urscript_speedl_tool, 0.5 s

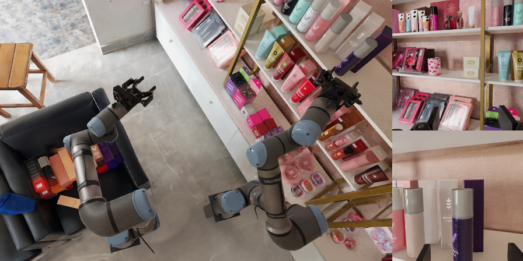R 610 641 508, 64 0 77, 77 1 -64, 88. L -101 945 622, 64 1 77, 77 0 -64, 71. Camera 1520, 11 92 39, 99 -12 0

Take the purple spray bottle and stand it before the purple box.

speedl(in_tool([0.000, 0.000, 0.000, 0.00, 0.00, 0.00]), a=5) # right
rq_move(0) # right
speedl(in_tool([0.000, 0.000, 0.000, 0.00, 0.00, 0.00]), a=5) # left
rq_move(46) # left
